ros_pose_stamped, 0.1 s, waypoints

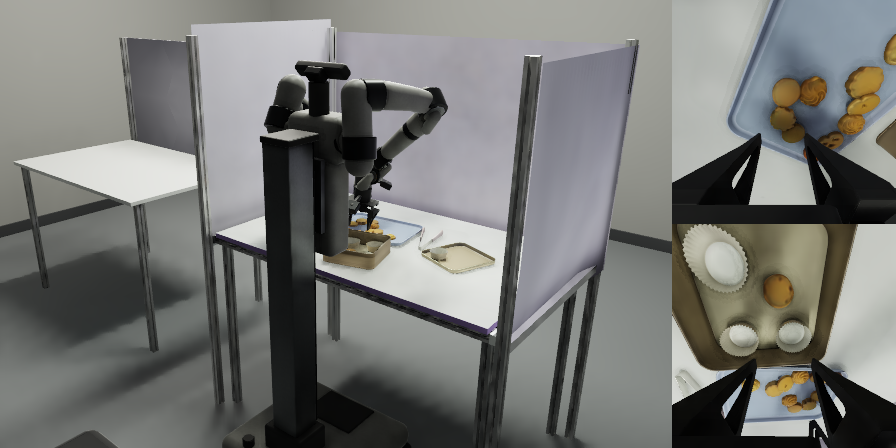R 289 47 87, -4 10 -99, -25 96 11, 67. L 486 180 72, 0 0 -100, -80 -60 0, 53. Base. Camera -1312 -1149 819, 73 59 -34, 63 -78 0
right_pose: {position: {x: 0.2893, y: 0.0474, z: 0.0870}, orientation: {x: 0.128, y: -0.990, z: -0.054, w: 0.015}}
right_gripper: {position: 0.0673}
left_pose: {position: {x: 0.4862, y: 0.1798, z: 0.0718}, orientation: {x: -0.894, y: 0.449, z: 0.001, w: 0.000}}
left_gripper: {position: 0.0531}
base: {forward: 0.0000, left: 0.0000, turn_left: 0.000}

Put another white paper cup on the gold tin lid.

right_pose: {position: {x: 0.2897, y: 0.0483, z: 0.0865}, orientation: {x: 0.131, y: -0.990, z: -0.055, w: 0.015}}
right_gripper: {position: 0.0680}
left_pose: {position: {x: 0.4877, y: 0.1789, z: 0.0707}, orientation: {x: -0.894, y: 0.447, z: 0.001, w: 0.000}}
left_gripper: {position: 0.0546}
base: {forward: -0.0005, left: 0.0000, turn_left: 0.000}
